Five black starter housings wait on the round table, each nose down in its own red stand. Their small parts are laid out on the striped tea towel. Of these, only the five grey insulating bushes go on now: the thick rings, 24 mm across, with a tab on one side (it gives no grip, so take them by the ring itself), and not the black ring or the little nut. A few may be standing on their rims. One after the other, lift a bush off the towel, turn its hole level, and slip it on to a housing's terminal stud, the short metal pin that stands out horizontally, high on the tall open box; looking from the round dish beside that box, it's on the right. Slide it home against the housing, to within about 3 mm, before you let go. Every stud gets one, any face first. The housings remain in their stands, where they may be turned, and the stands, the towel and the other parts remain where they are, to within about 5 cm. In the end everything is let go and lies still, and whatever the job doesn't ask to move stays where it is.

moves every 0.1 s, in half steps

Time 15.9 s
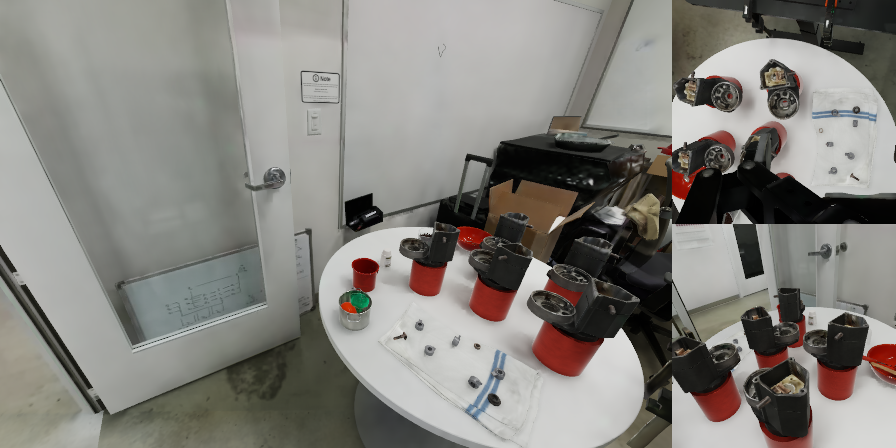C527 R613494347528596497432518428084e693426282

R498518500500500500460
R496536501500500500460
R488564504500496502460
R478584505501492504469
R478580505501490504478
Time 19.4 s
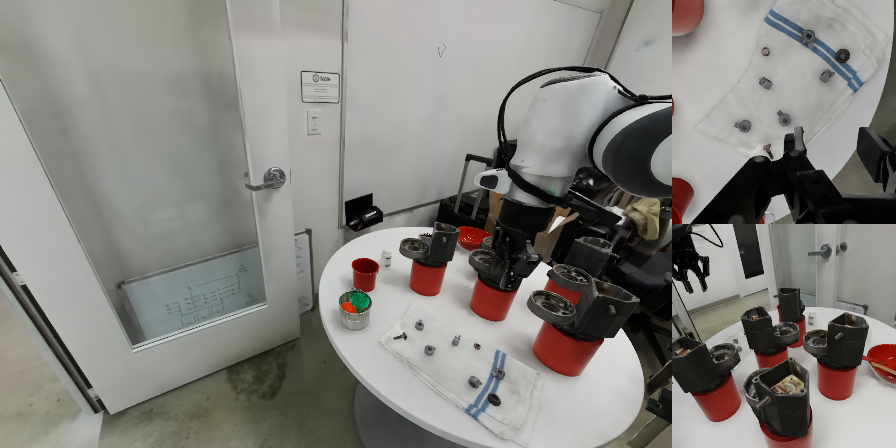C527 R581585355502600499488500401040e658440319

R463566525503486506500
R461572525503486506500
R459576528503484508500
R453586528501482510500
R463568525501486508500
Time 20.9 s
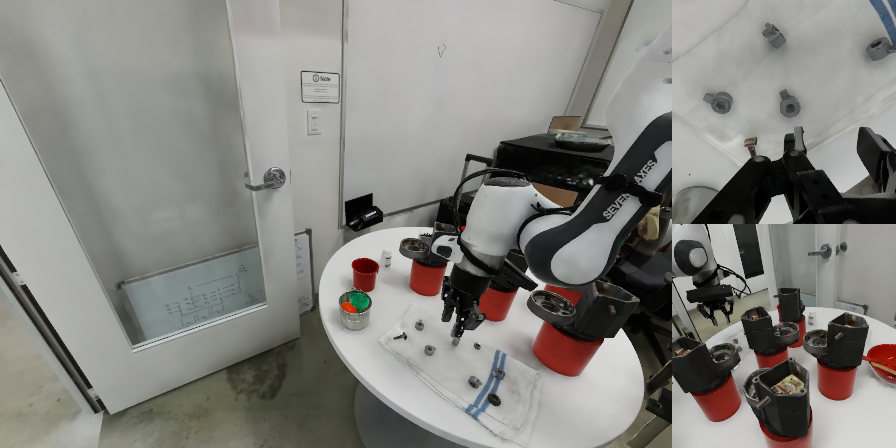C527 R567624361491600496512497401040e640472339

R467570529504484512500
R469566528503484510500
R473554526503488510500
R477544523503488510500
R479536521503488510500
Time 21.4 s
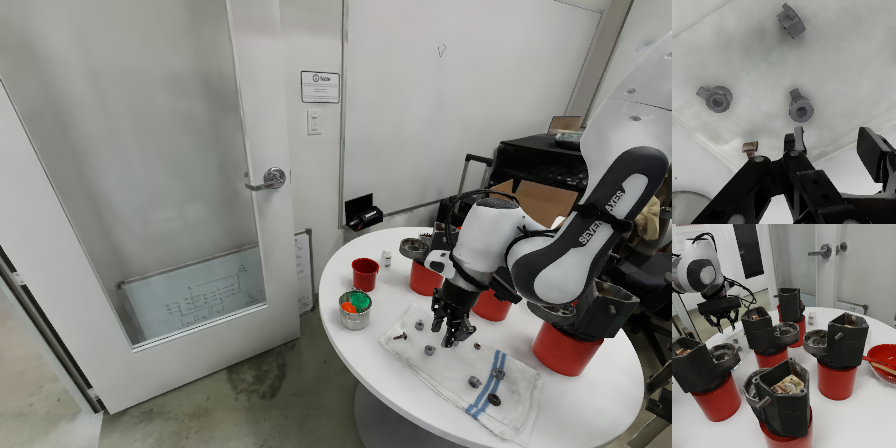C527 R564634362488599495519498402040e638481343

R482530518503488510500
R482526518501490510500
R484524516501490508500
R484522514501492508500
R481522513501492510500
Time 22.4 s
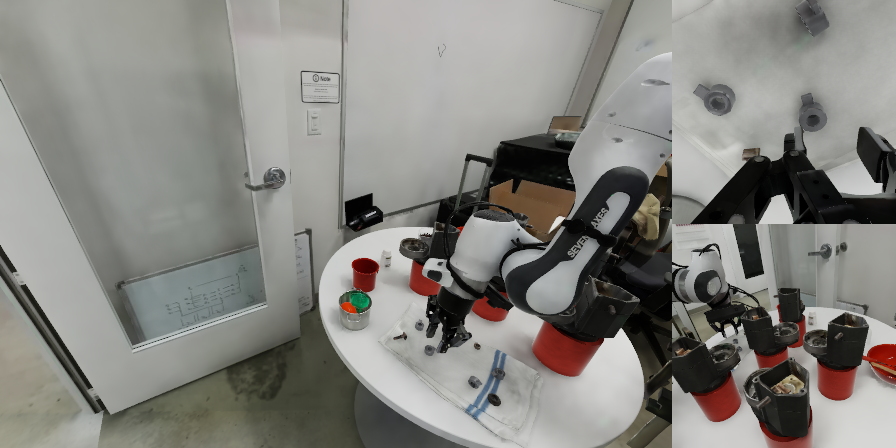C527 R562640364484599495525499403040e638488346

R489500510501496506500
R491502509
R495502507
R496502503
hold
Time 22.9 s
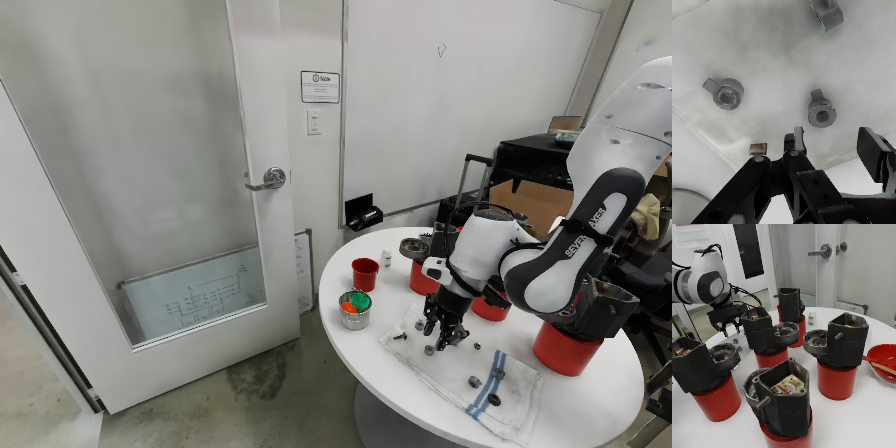C527 R561640365482598495527500404040e639490347

hold
hold
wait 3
R503512504
R503522506
R503524506
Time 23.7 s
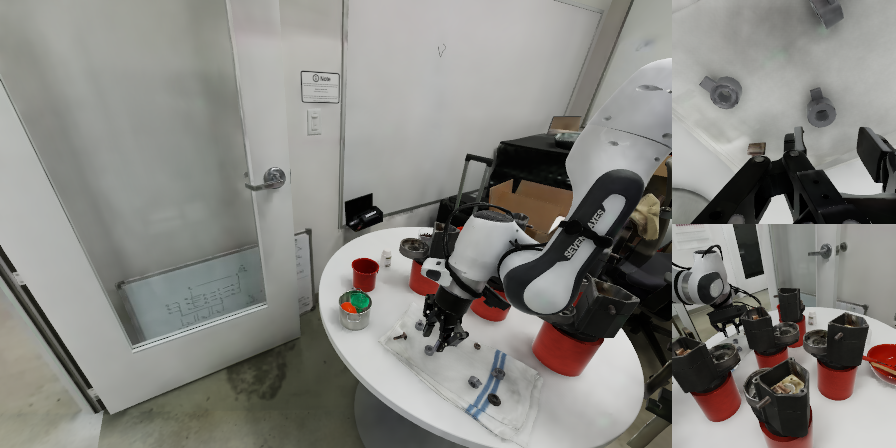C527 R561641365482598494527500404040e639490347

R503528506
R503528508
R501528508
R501526510
R501526508
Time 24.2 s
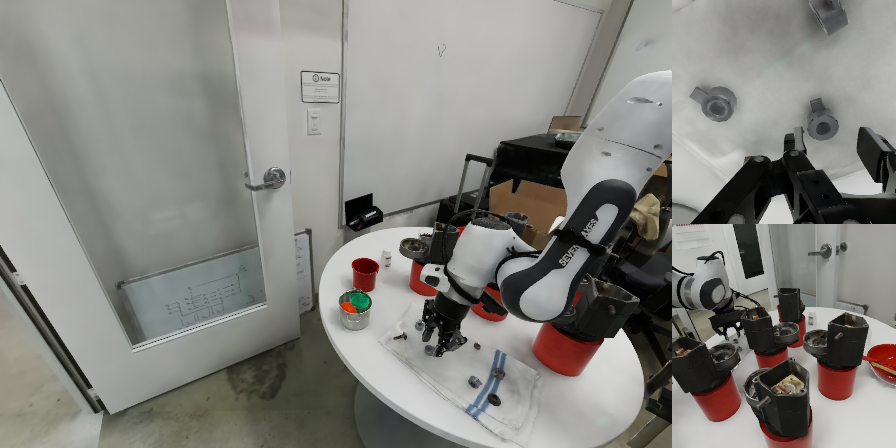C527 R561645365482598494527499404040e639494348

R501524508
R501520508
R501514508
R501508508
R501506508
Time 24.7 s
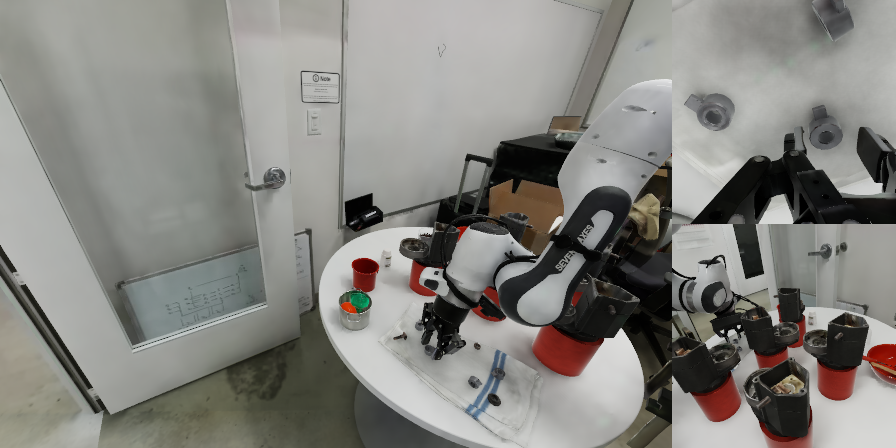C527 R561648365481598494526499404040e638497348

R503504508
R503504506
R500504502
hold
hold
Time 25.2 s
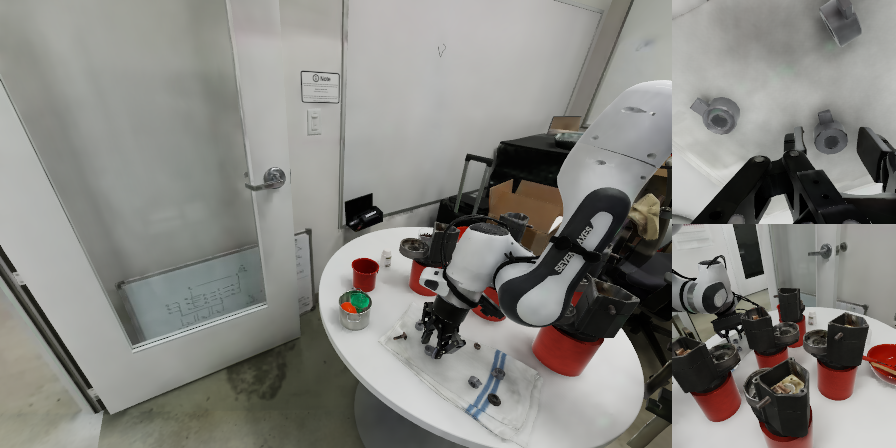C527 R561648366482598495527500404040e638497348

hold
hold
hold
hold
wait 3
R500498500500502500460
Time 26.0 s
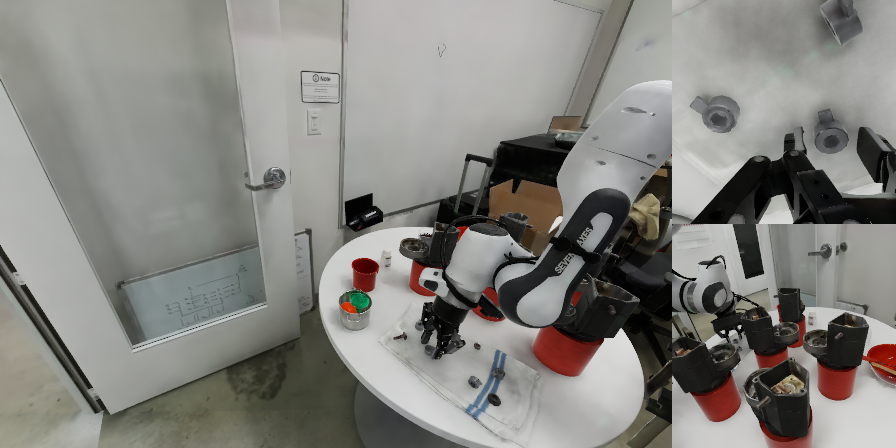C527 R561648366482598495527500404039e638497348

R500498500500502500460
R502498500500502500463
R502498500500500500473
R502500500500500500477
R502500500500500500477
R502500498500500500477
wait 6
R506482501
R509464505
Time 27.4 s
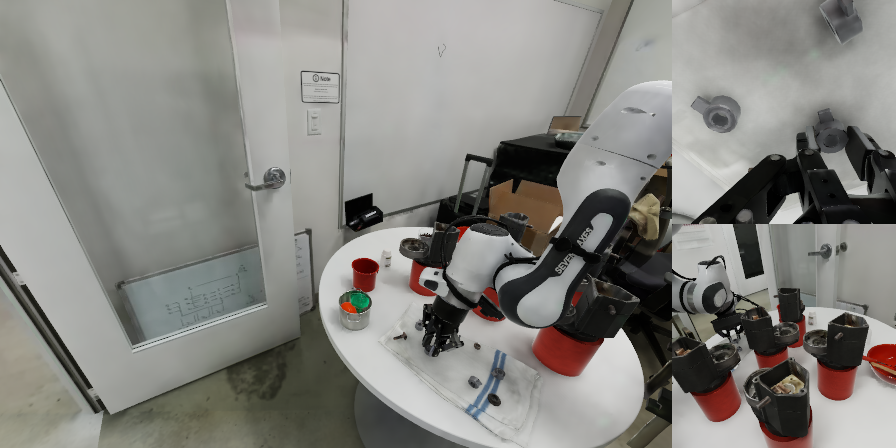C527 R561648366481598495527500404024e637496347

R518450512504500485490
R527440519506500473490
R542430527511500458490
R548424528514500450490
R555418533517502445490
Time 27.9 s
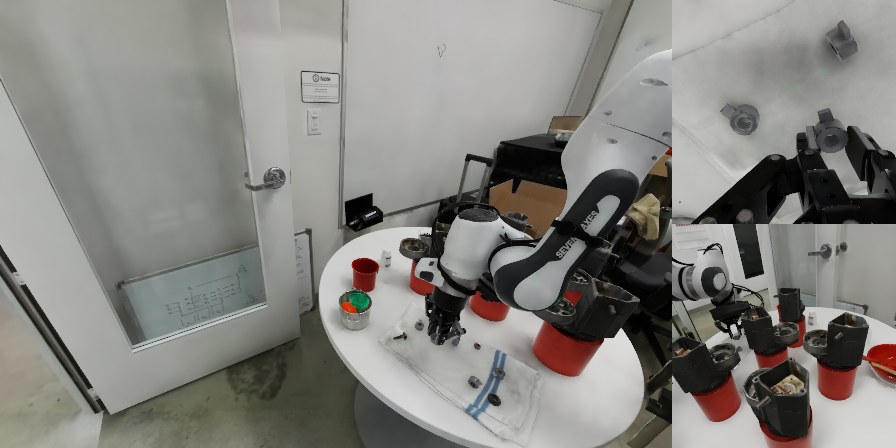C527 R565640370498600501527501404024e635488342

R560418538517502443490
R565416546517502443490
R569416551517502443490
R574414557517502443490
R576412558517502443490
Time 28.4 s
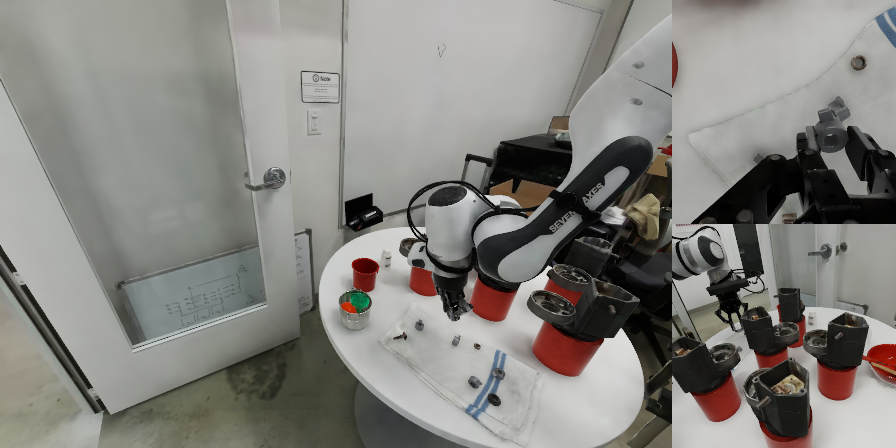C527 R576627378531595511526502404024e631480333

R578408558517500443490
R578404558517500443490
R578400556516500441490
R576400554516500441490
R571402551514500442490
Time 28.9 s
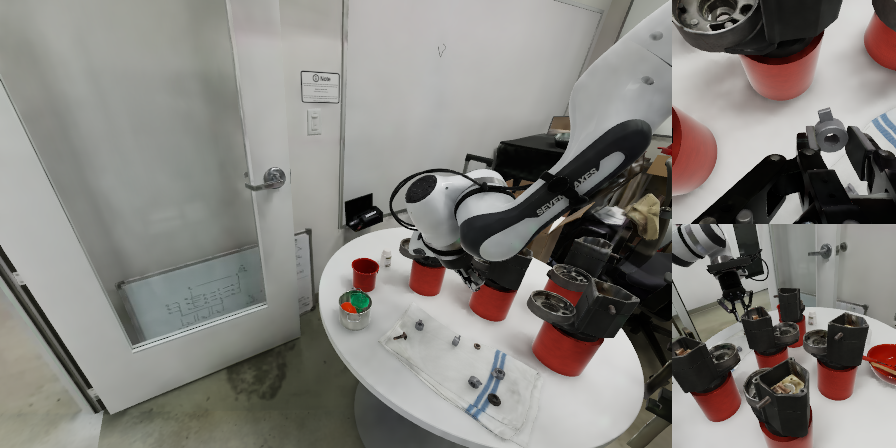C527 R590610387560578519527504404024e628479328

R569406547515500444490
R562424540511498446490
R555440535509498448490
R542460527506498455490
R531474522505498463490
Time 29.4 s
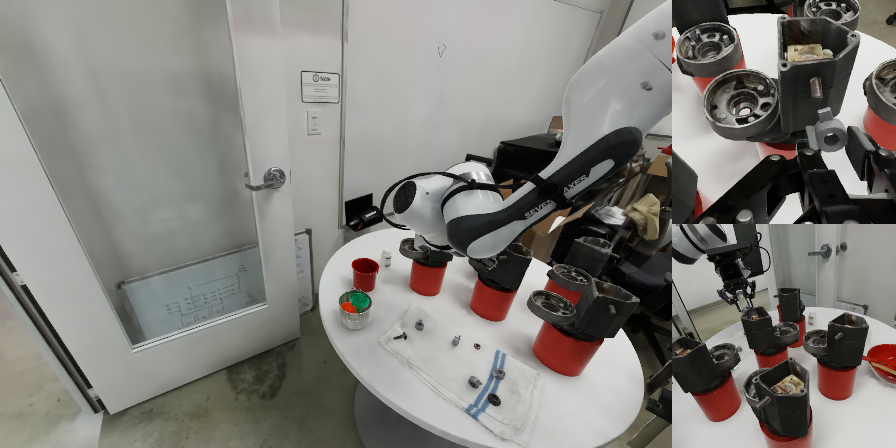C527 R600598393579556525527505404024e625482325

R520484515502498471490
R514488512499498480490
R510488511498500486490
R507486509496500488490
R507484509496500488490
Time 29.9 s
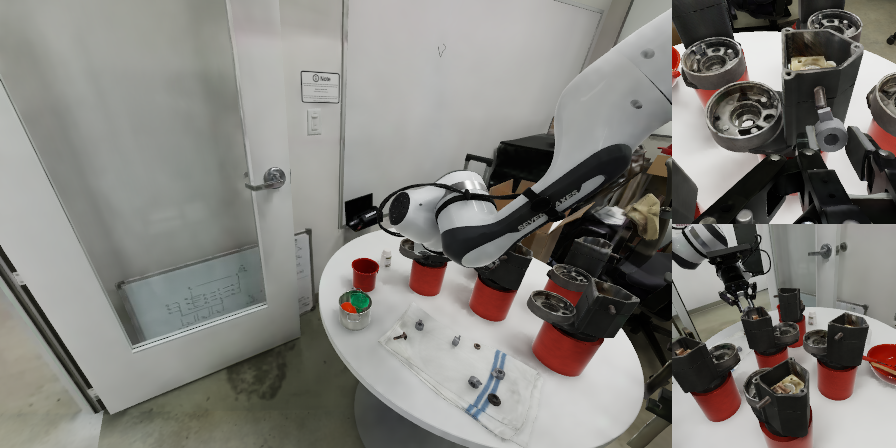C527 R601598394582551527529505404024e623486324

R509486507496500488490
R507490505497500492490
R506498503
R504500501
hold
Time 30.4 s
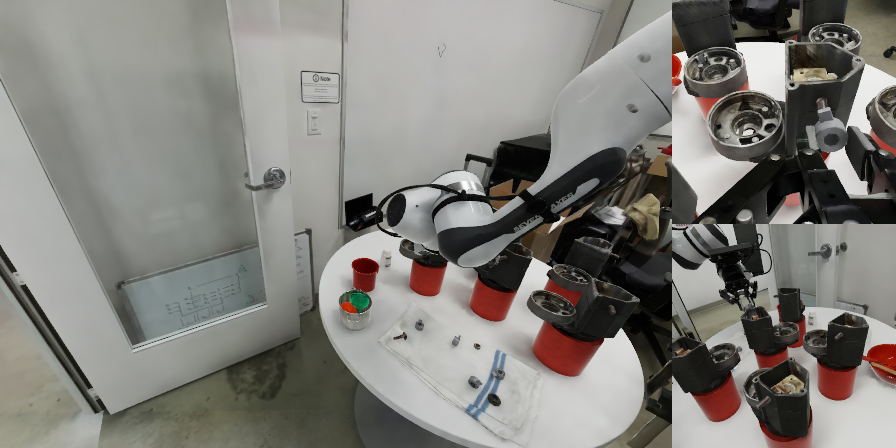C527 R602596395584547527529502404024e623488324

hold
hold
hold
hold
hold
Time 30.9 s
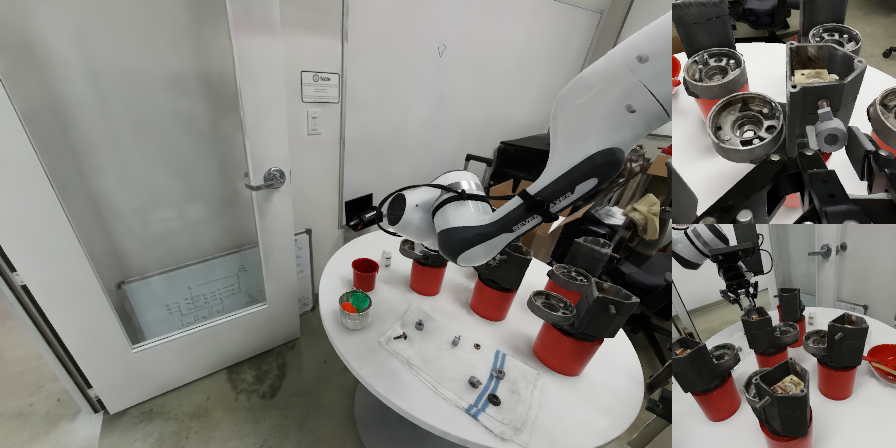C527 R603596395584548526529502404024e623488325

hold
hold
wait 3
R504498503500502502490
R511498507499504504490
R511498507499504504490
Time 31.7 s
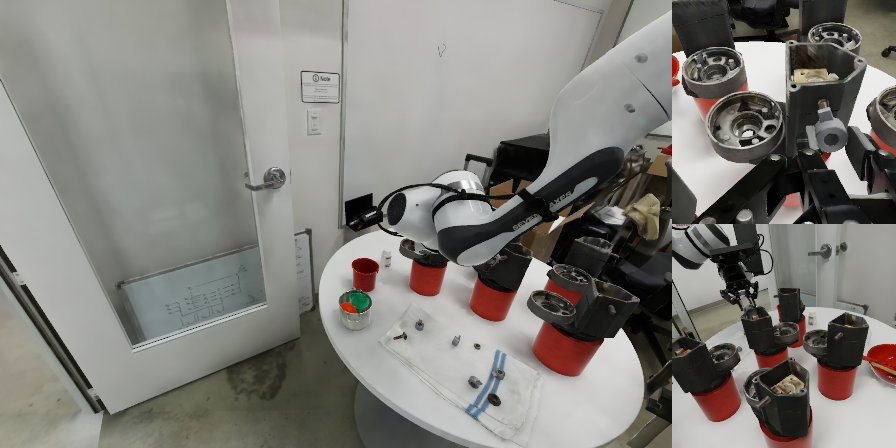C527 R603596395584548526528502404024e624488325

R513500506
R514502502
R512504498
R507504495
R505504493
